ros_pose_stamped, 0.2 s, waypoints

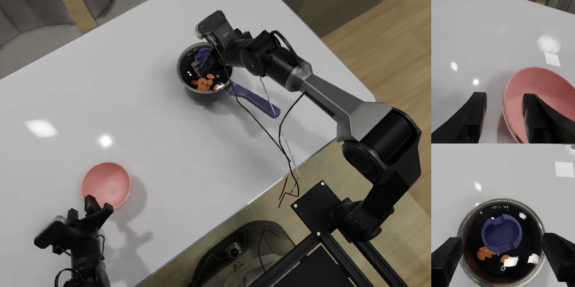R 527 -201 173, 65 11 -75, 15 -99 -1, 84. L 392 269 81, 83 -4 -55, 7 -98 18, 33. Camera 171 22 772, 25 -16 -96, -55 -83 0
right_pose: {position: {x: 0.5269, y: -0.2011, z: 0.1726}, orientation: {x: -0.933, y: -0.071, z: -0.351, w: 0.031}}
right_gripper: {position: 0.0835}
left_pose: {position: {x: 0.3920, y: 0.2685, z: 0.0809}, orientation: {x: 0.878, y: 0.073, z: 0.469, w: 0.064}}
left_gripper: {position: 0.0334}

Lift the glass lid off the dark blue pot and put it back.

right_pose: {position: {x: 0.5036, y: -0.2059, z: 0.2024}, orientation: {x: -0.933, y: -0.073, z: -0.350, w: 0.031}}
left_pose: {position: {x: 0.3657, y: 0.2752, z: 0.1101}, orientation: {x: 0.875, y: 0.079, z: 0.475, w: 0.060}}
left_gripper: {position: 0.0339}
